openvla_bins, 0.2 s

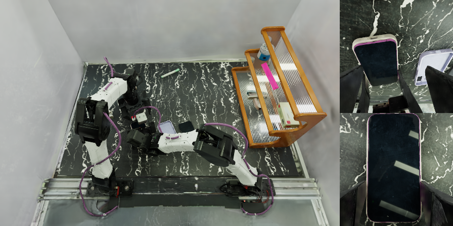R -134 120 1022, -30 -28 91, 93 -31 21, 75. L -148 12 1030, 15 48 87, 92 -38 5, 91. Camera 958, -3 -51 -86

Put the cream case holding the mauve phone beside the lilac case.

128 128 128 128 128 128 111 128 128 128 128 127 128 255
